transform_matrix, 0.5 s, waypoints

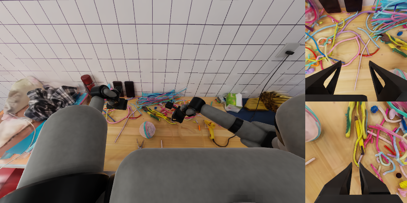R 452 -83 60, 20 32 -92, 85 -52 1, 19. L 501 281 133, 41 -3 -91, -9 -100 -1, 74. Base. Camera 63 60 631, 70 0 -71, 0 -100 -1
right matrix: 0.479 0.854 0.204 0.452 0.791 -0.520 0.323 -0.083 0.382 0.007 -0.924 0.060; gripper: 0.019
left matrix: 0.906 -0.094 0.413 0.501 -0.090 -0.996 -0.030 0.281 0.414 -0.010 -0.910 0.133; gripper: 0.074
base: 0.000 0.000 0.000

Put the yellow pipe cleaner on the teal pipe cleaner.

right matrix: 0.466 0.864 0.192 0.452 0.802 -0.504 0.321 -0.078 0.374 0.004 -0.927 0.058; gripper: 0.020
left matrix: 0.902 -0.094 0.421 0.501 -0.090 -0.995 -0.029 0.281 0.422 -0.012 -0.906 0.133; gripper: 0.075
base: 0.000 0.000 -0.001
